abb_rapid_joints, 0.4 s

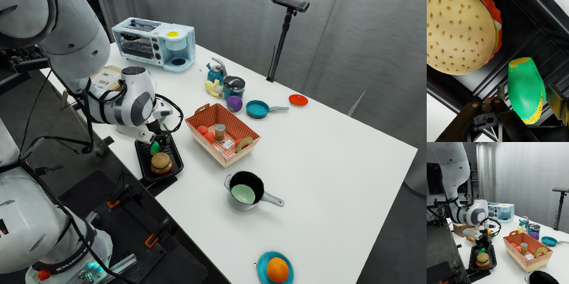R joints -5 11 22 -152 -14 162 16, 396 141 26, 0 0 -100, -24 97 0, 53. Camera 99 -391 698, 51 41 -75, 62 -78 0
MoveAbsJ [-5.0,11.4,21.7,-151.8,-13.8,162.5,15.7], vmax, fine, tool0;
g_MoveTo 52.9;

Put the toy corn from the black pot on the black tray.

MoveAbsJ [-6.3,7.3,23.9,-152.5,-10.1,159.8,13.0], vmax, fine, tool0;
g_MoveTo 52.2;
